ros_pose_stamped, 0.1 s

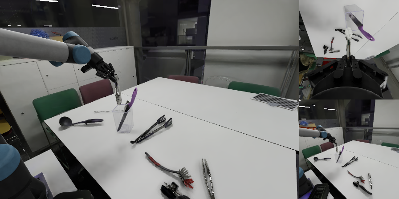R 519 73 385, 38 -55 -74, 89 43 14, 16. Camera 107 -584 587, 65 63 -41, 68 -73 -6
pose: {position: {x: 0.5192, y: 0.0728, z: 0.3846}, orientation: {x: 0.518, y: 0.775, z: -0.132, w: 0.336}}
gripper: {position: 0.0163}

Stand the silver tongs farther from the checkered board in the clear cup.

pose: {position: {x: 0.5309, y: 0.1066, z: 0.3637}, orientation: {x: 0.435, y: 0.781, z: -0.197, w: 0.404}}
gripper: {position: 0.0000}
